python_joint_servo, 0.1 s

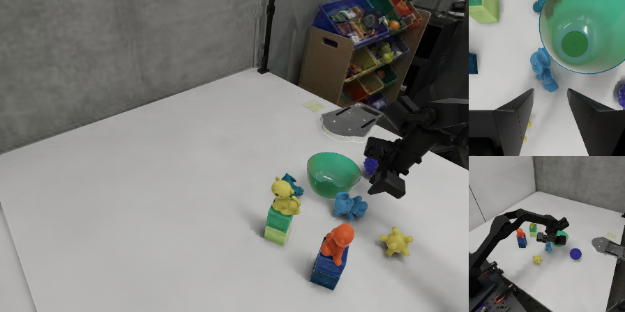R joints -23 141 106 -46 -17 -45, 477 -148 115, 26 21 -94, 41 -91 -9, 43. Camera 299 490 675, 57 -51 -65, -65 -76 2
arm.servo_j([-0.403, 2.456, 1.850, -0.800, -0.298, -0.792])
arm.gripper.move(0.043)

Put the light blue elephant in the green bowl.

arm.servo_j([-0.401, 2.463, 1.849, -0.795, -0.300, -0.799])
arm.gripper.move(0.044)
